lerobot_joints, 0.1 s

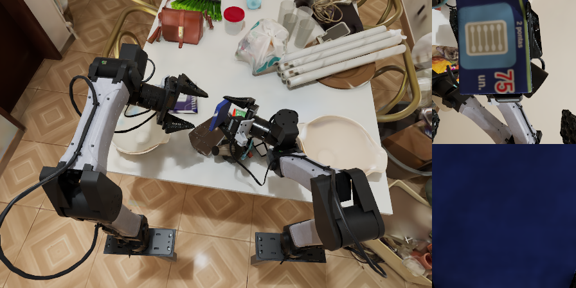R joints 16 85 33 54 -48 -50, 337 -7 241, 45 89 2, 54 -29 79, 78. L joints -3 91 93 -81 64 -38, 283 61 317, 2 -90 -43, 43 -38 82, 94. Camera -91 6 858, 46 0 -89, 4 -100 1
{"right_j1.pos": 15.7, "right_j2.pos": 85.3, "right_j3.pos": 33.4, "right_j4.pos": 54.3, "right_j5.pos": -48.4, "right_j6.pos": -50.1, "right_grip.pos": 83, "left_j1.pos": -3.5, "left_j2.pos": 90.7, "left_j3.pos": 93.2, "left_j4.pos": -81.1, "left_j5.pos": 64.2, "left_j6.pos": -37.7, "left_grip.pos": 100}

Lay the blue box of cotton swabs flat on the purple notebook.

{"right_j1.pos": 15.1, "right_j2.pos": 83.6, "right_j3.pos": 31.9, "right_j4.pos": 61.7, "right_j5.pos": -49.7, "right_j6.pos": -47.9, "right_grip.pos": 80, "left_j1.pos": -5.4, "left_j2.pos": 90.1, "left_j3.pos": 88.8, "left_j4.pos": -74.6, "left_j5.pos": 67.6, "left_j6.pos": -43.2, "left_grip.pos": 100}
